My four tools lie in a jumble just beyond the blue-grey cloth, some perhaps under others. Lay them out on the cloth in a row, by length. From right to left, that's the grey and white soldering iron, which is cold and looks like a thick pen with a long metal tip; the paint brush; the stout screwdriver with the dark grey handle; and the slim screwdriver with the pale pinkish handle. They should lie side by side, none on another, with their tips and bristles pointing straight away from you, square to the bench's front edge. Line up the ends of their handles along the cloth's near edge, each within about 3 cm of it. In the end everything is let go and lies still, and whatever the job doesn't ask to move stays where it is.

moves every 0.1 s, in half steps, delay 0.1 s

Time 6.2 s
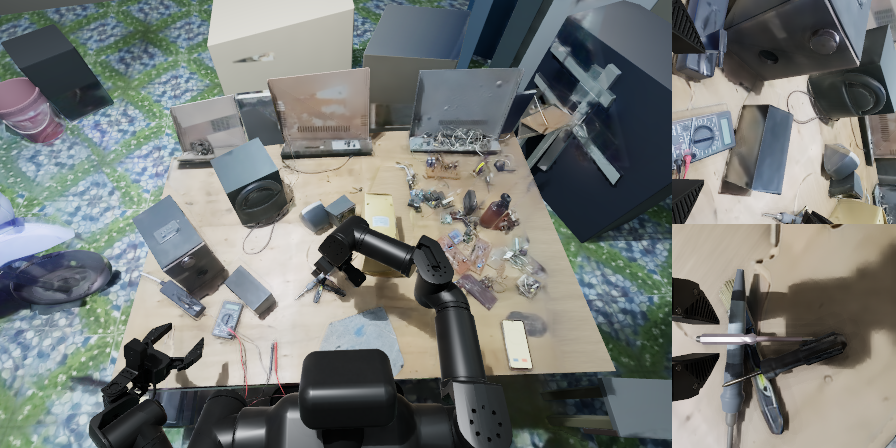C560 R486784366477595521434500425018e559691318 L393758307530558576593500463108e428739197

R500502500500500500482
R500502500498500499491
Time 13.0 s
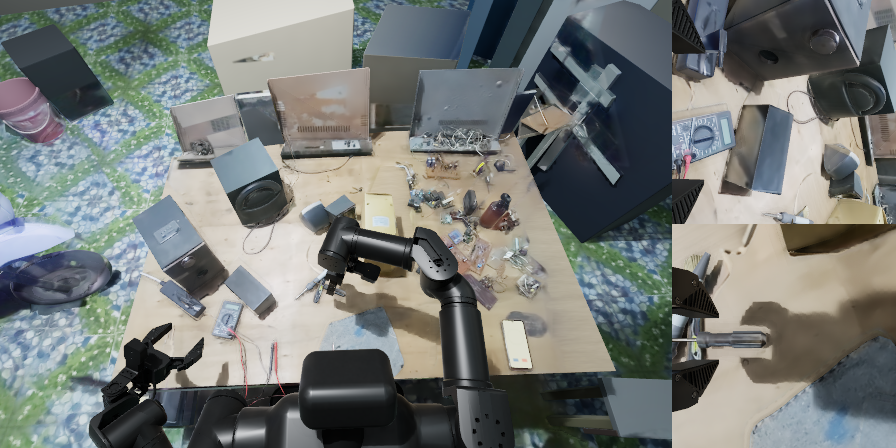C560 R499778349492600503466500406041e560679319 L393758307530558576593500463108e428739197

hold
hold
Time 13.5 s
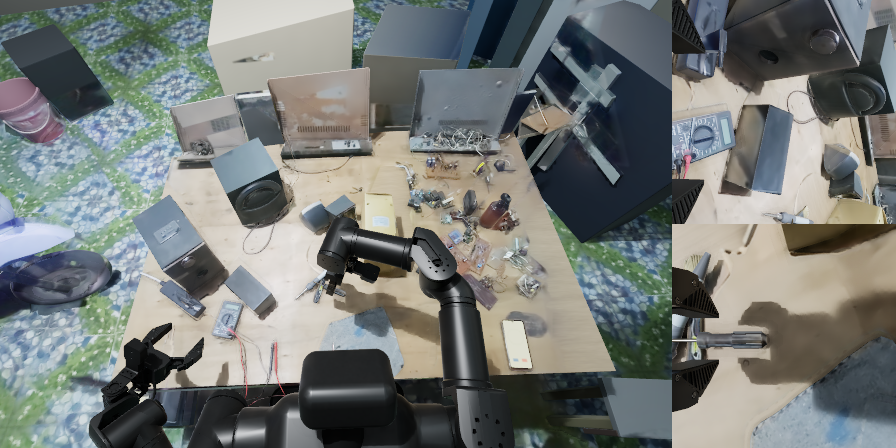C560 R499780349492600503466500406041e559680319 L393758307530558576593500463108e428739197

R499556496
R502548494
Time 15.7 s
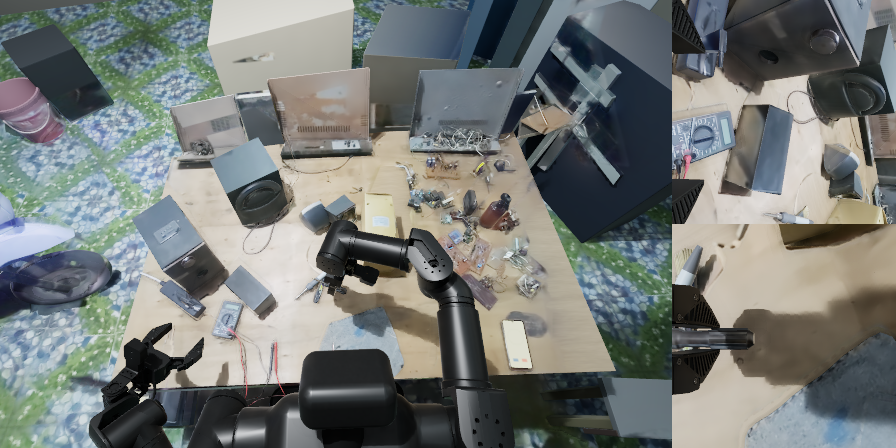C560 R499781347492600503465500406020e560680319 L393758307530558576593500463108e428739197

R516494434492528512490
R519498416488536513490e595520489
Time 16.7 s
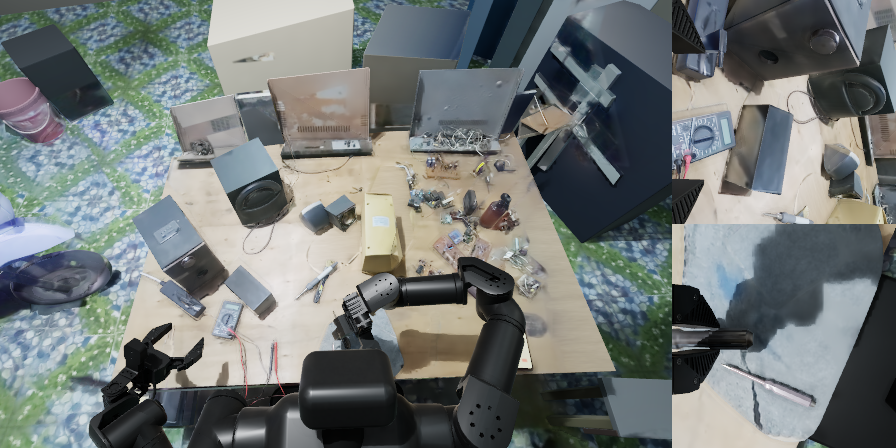C560 R509782303493600499406493466020e597696309 L393758307530558576593500463108e428739197

R512502405491546489490
R509518421493536489490
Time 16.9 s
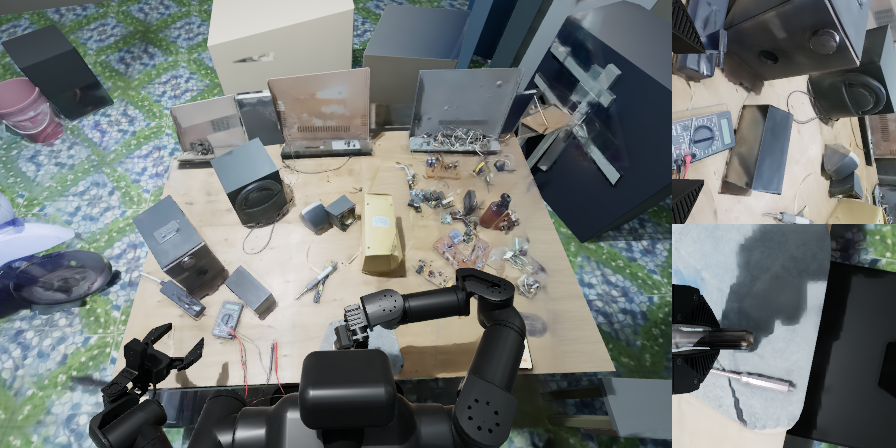C560 R511782294497600497401497484020e598701306 L393758307530558576593500463108e428739197

R509536436494528492490
R503540461495516494490
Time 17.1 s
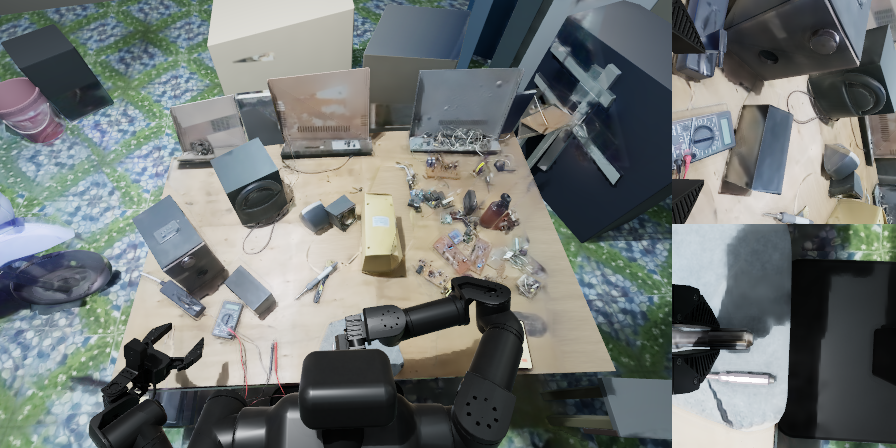C560 R512785289500600496400500495020e598706304 L393758307530558576593500463108e428739197

R502538480
R499528498
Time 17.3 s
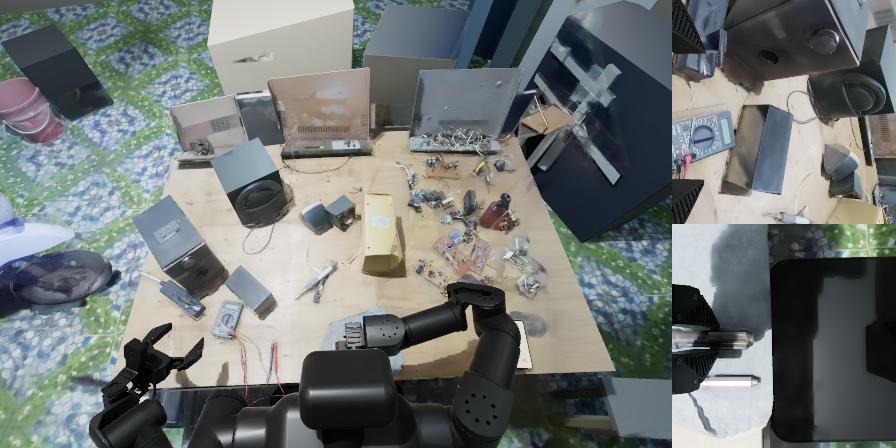C560 R512789286501600495400500497020e598708303 L393758307530558576593500463108e428739197

R501520498
R498510499500498500515
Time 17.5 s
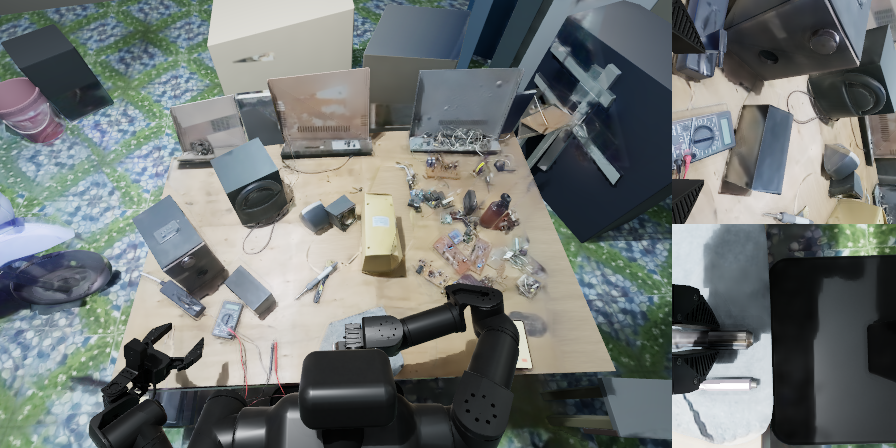C560 R512791286501600495400501497020e597709303 L393758307530558576593500463108e428739197

R500504500500498500515
R498500499501500502512
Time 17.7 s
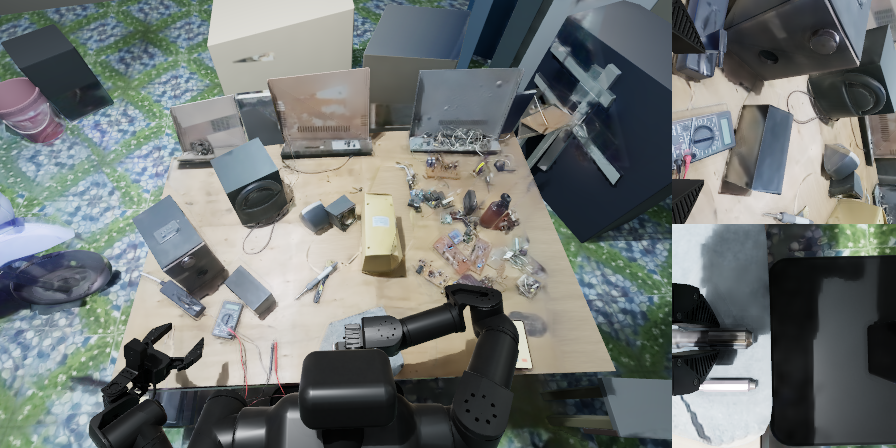C560 R512791286501600494400501496029e597709303 L393758307530558576593500463108e428739197

R498500499502500501505e498490506
R500502500e496492507
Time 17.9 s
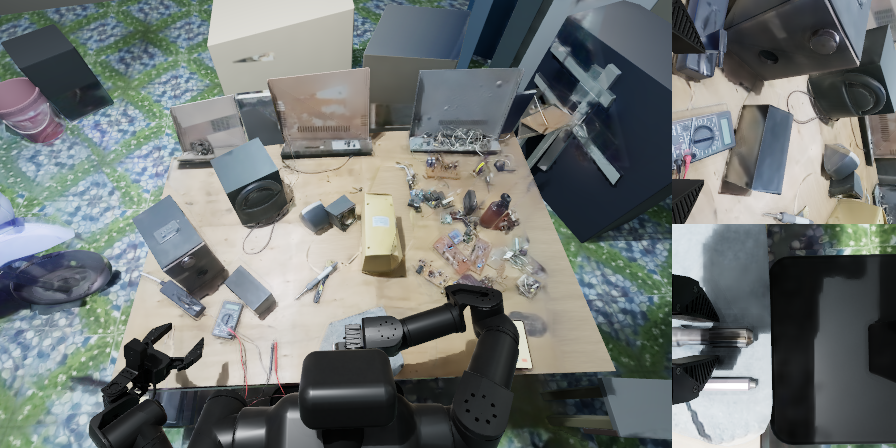C560 R512791286501600495400500496033e597708303 L393758307530558576593500463108e428739197

hold
hold
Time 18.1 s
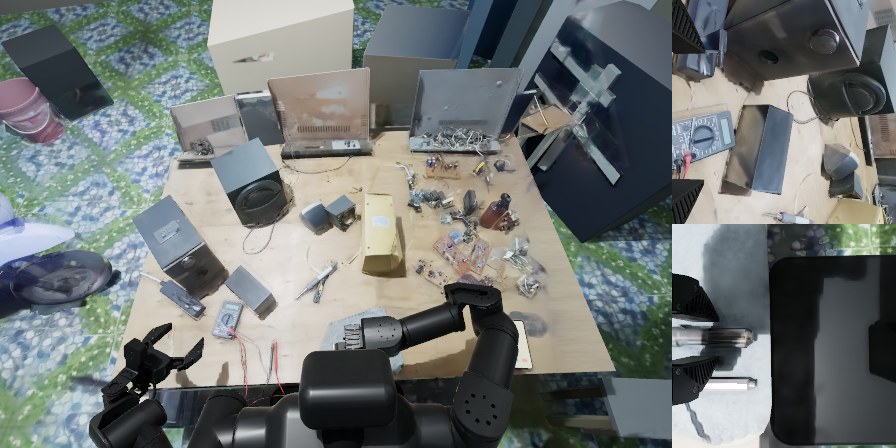C560 R512791286501600495400501496033e597708304 L393758307530558576593500463108e428739197

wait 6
R500488500
R500476500
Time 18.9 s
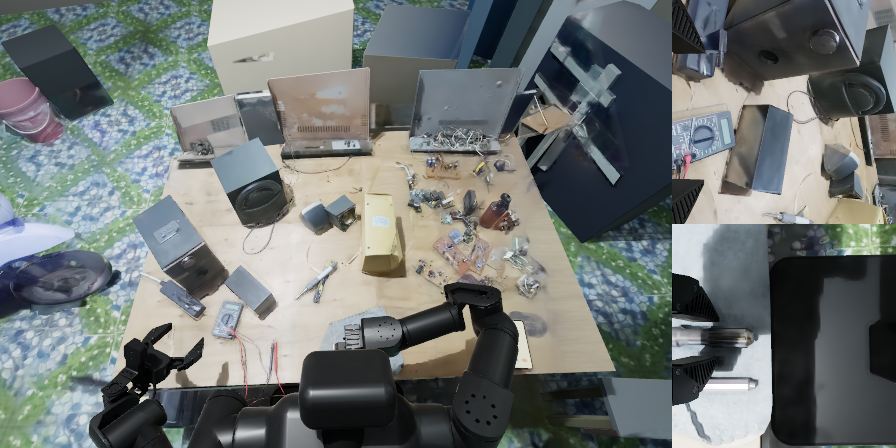C560 R512791286501600495400501496033e597708304 L393758307530558576593500463108e428739197

R500450515497504495500
R499432531495506490500
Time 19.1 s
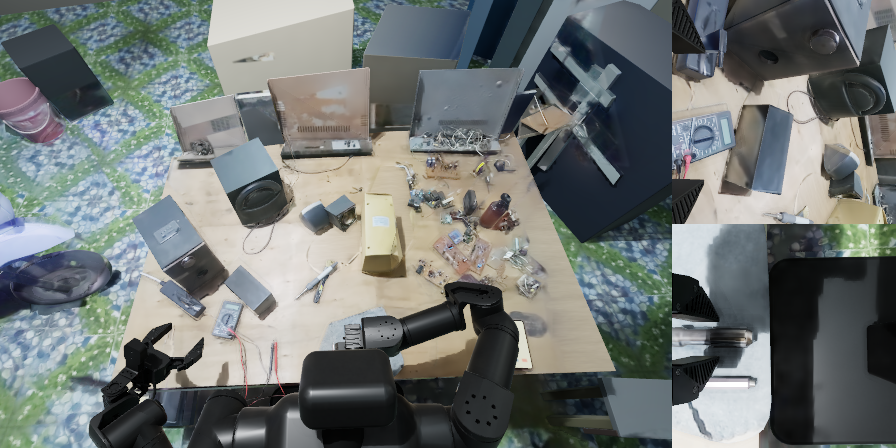C560 R513787286504600493400503497033e596706305 L393758307530558576593500463108e428739197

R490434568491510481500
R490444595488514471500
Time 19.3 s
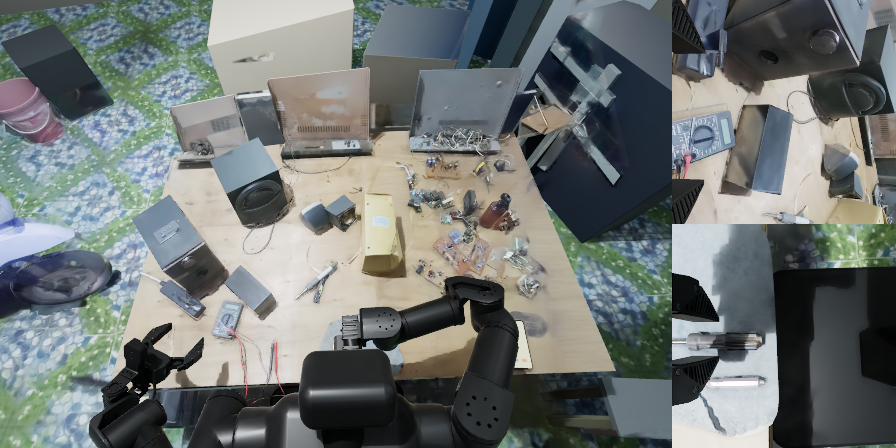C560 R513780291511599488401511500033e593703308 L393758307530558576593500463108e428739197

R486450613490520470500e426438551
R486454615490524472500e423434546
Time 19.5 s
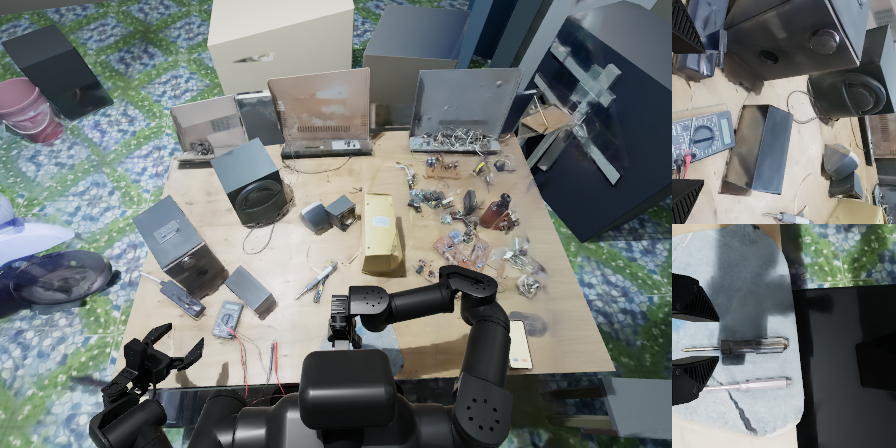C560 R512775301521596482403522506033e585698312 L393758307530558576593500463108e428739197

R490456622496526474500
R488460620498530479500
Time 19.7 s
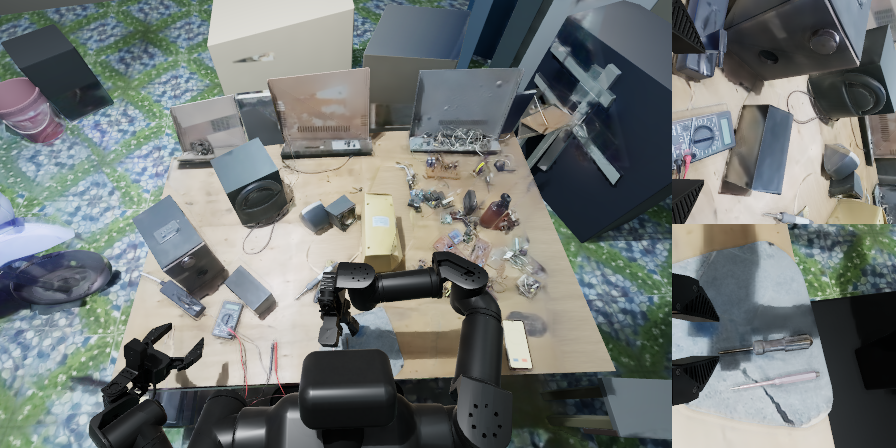C560 R511771310527594478405530511033e580694315 L393758307530558576593500463108e428739197

R483464618505536491500
R480470621511540499500e465456512
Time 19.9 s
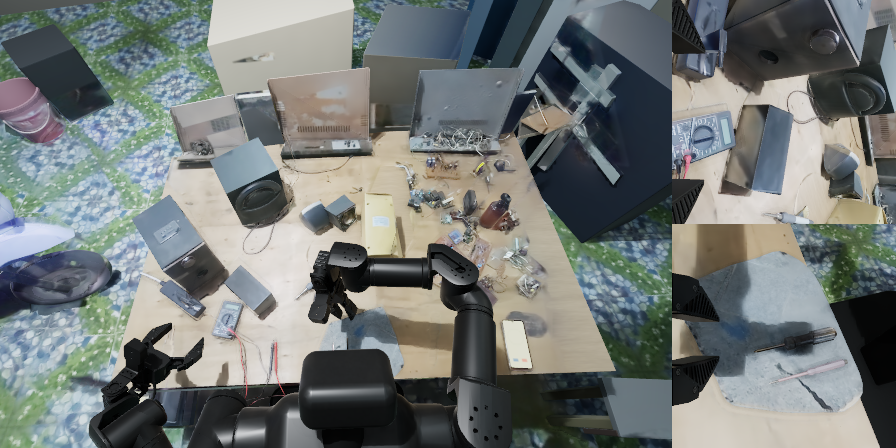C560 R509767325530592474410536525033e573690317 L393758307530558576593500463108e428739197

R474484620517542507500e474458511
R473496623526542510500
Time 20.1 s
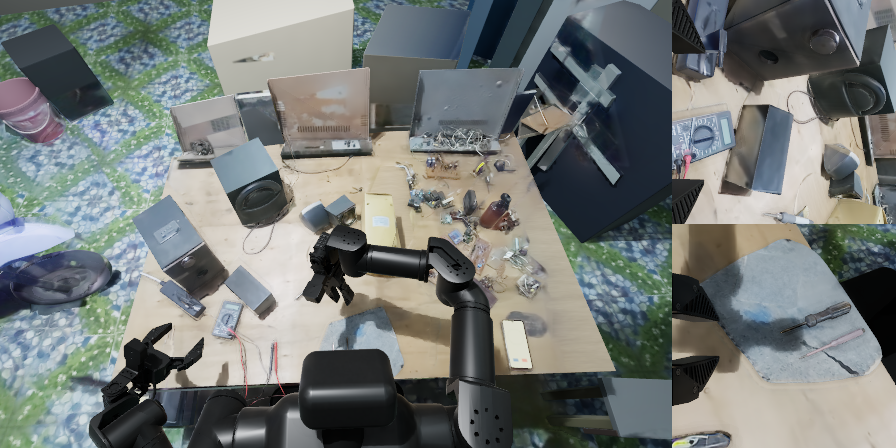C560 R506765338523594475415532541033e571686318 L393758307530558576593500463108e428739197

R466518611529540513500
R460532605533536514500
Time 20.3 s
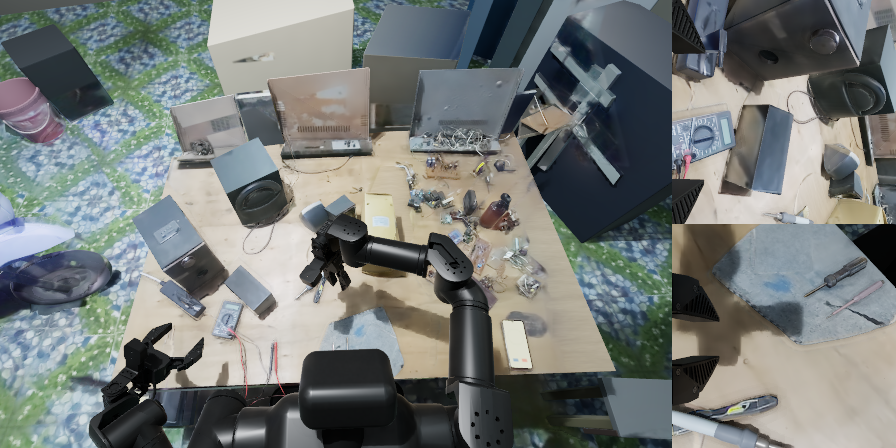C560 R504766347517597481419525553033e569685319 L393758307530558576593500463108e428739197

R459540586531528514500
R463544572528524513500
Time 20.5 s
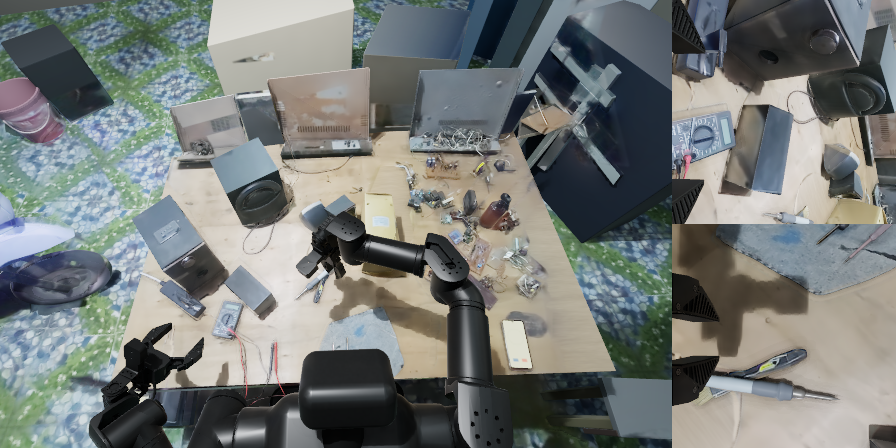C560 R499770360509599495427510568033e567687318 L393758307530558576593500463108e428739197

R474534544516516509500
R485524523509508505500
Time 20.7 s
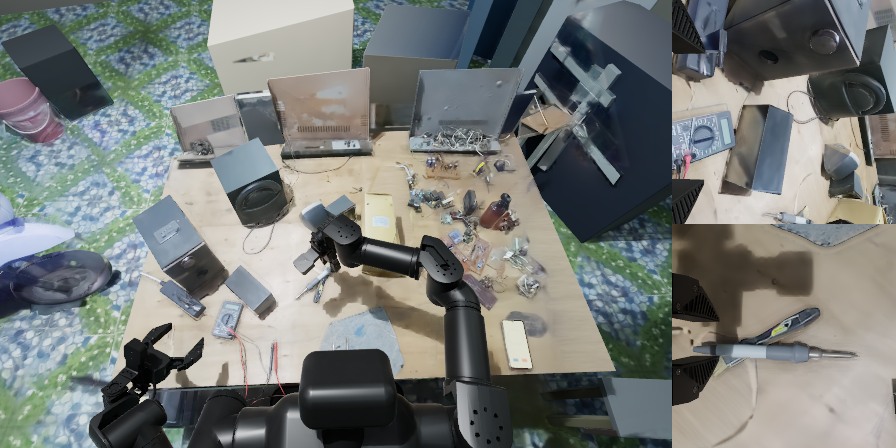C560 R496773364505600500431504572033e565689318 L393758307530558576593500463108e428739197

R493512510506504502500
R500506500
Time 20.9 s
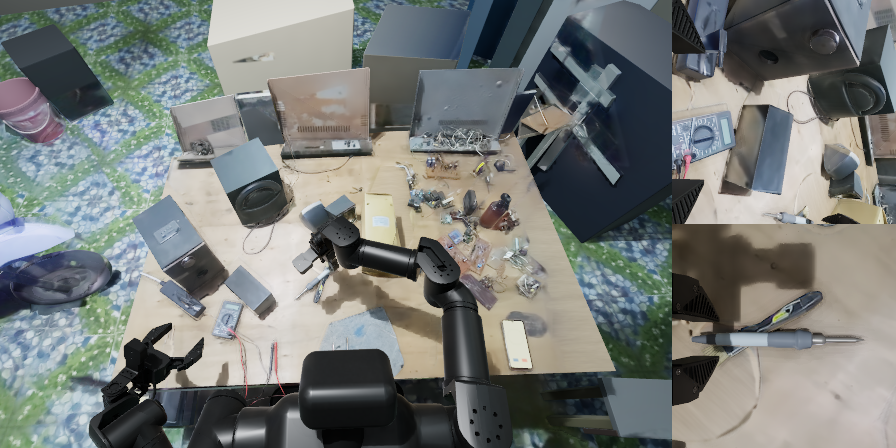C560 R495775366504600503433500574033e564690318 L393758307530558576593500463108e428739197

R501502498
hold
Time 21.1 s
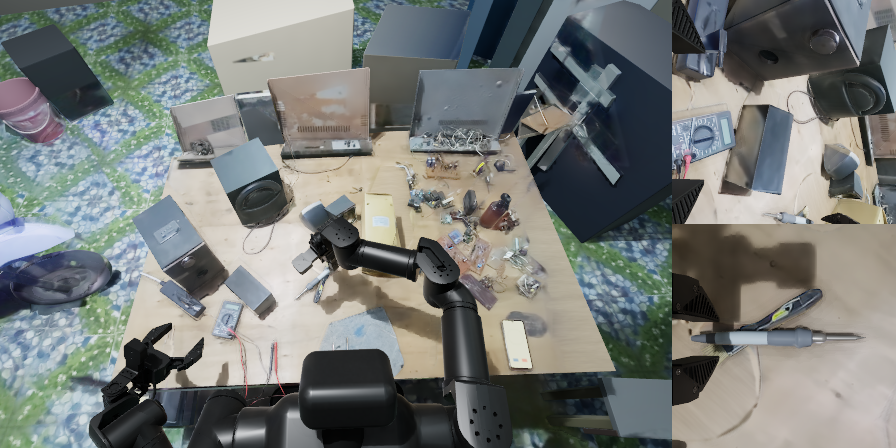C560 R495775366504600503433500574033e564691318 L393758307530558576593500463108e428739197

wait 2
R499520498
R497538497498500501500
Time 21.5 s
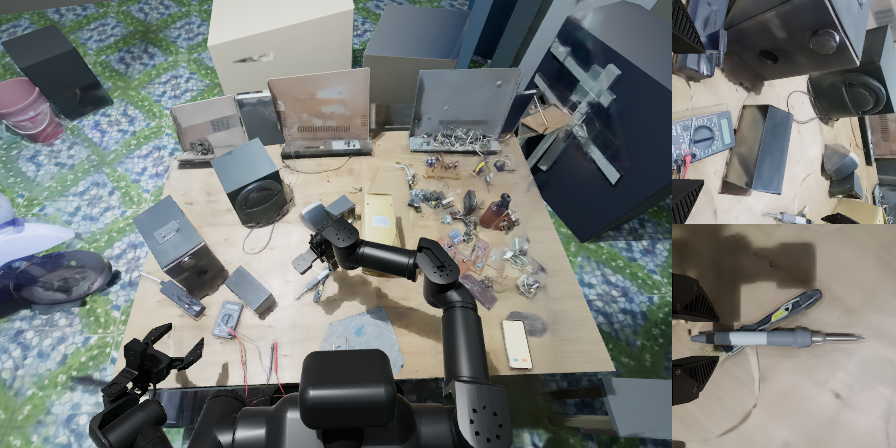C560 R495777366504600504433500574033e564692318 L393758307530558576593500463108e428739197

R498552493
R499554496
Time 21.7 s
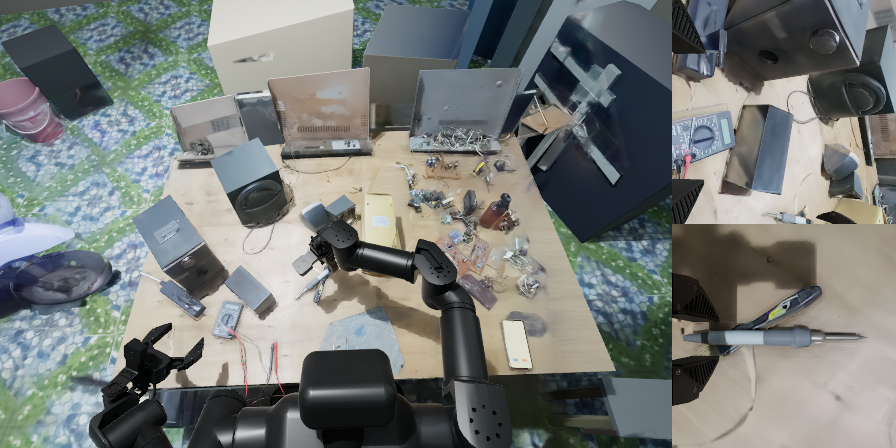C560 R494782366503600503433500574033e563694317 L393758307530558576593500463108e428739197

R499544496
R499532498
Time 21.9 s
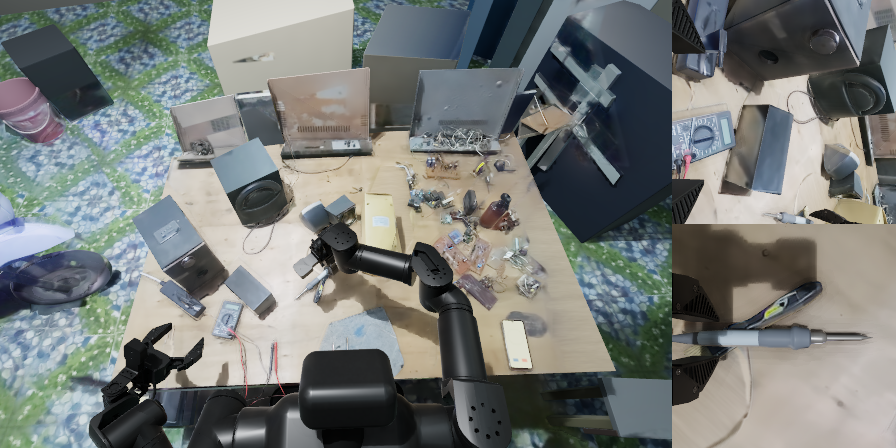C560 R494785366503600503433500574033e562695317 L393758307530558576593500463108e428739197

R498520499
R500514500e497518495
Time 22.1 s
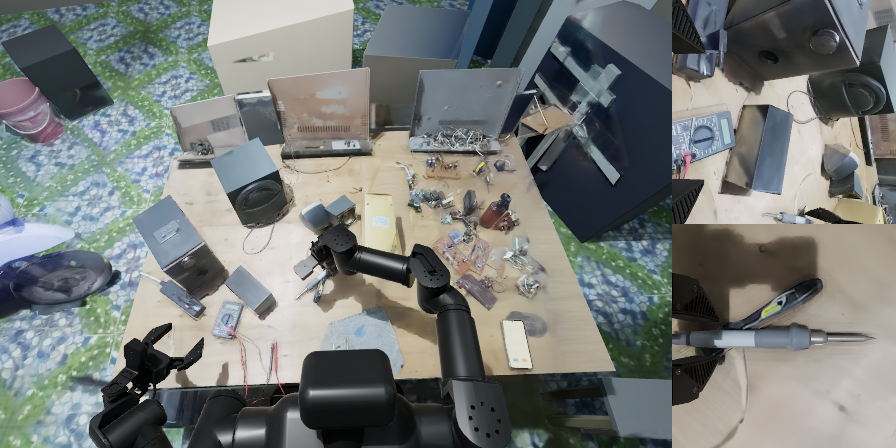C560 R494789366503600502433501574033e561697316 L393758307530558576593500463108e428739197

R500508500500500500473e501514496
R497504497499500502473
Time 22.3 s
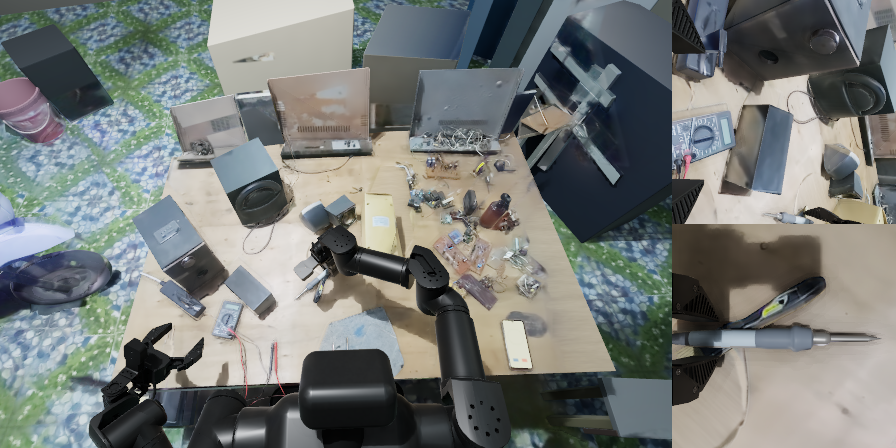C560 R494790366504600503433501574026e561699316 L393758307530558576593500463108e428739197

R498498499500500500481
R498498499500500500490
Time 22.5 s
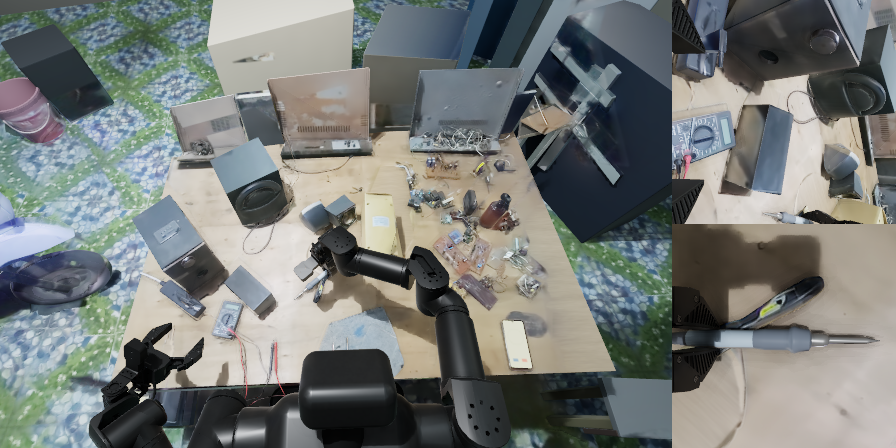C560 R494790366504600503433500574018e561699316 L393758307530558576593500463108e428739197

R498498499500500500490
R498498499500500500490
R498486499
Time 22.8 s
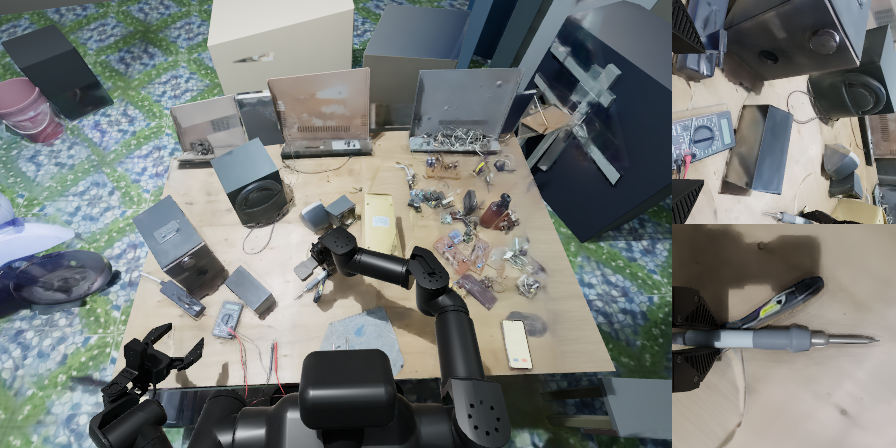C560 R494790366504600503433500574018e561699316 L393758307530558576593500463108e428739197

R498472499
R499460504
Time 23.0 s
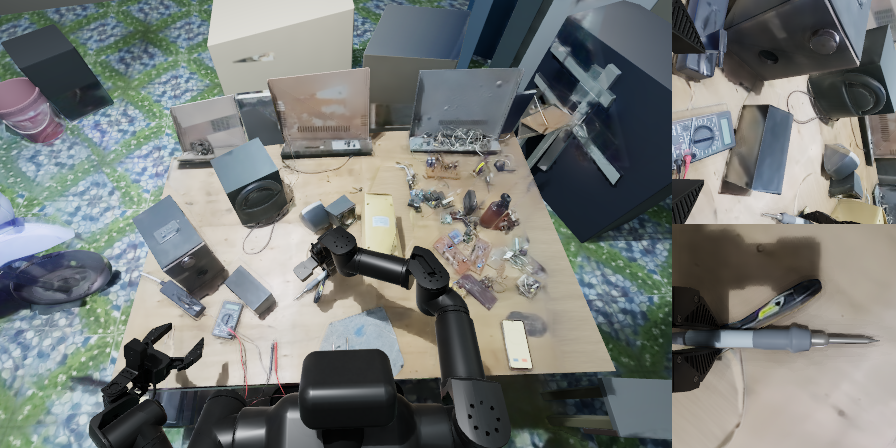C560 R494788365504600502432501574018e562698316 L393758307530558576593500463108e428739197

R501454504
R499470504
